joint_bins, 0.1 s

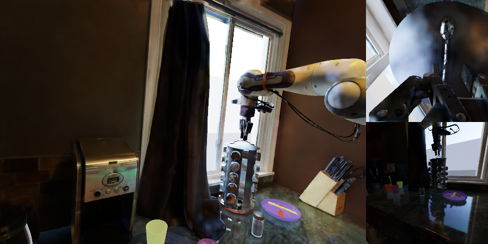R joints -24 29 15 -62 -8 94 -71, 691 -179 383, 6 -2 -100, -86 50 -6, 36. Camera 52 587 523, 86 -51 -9, -50 -86 8

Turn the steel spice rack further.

129 132 128 133 127 124 128 104
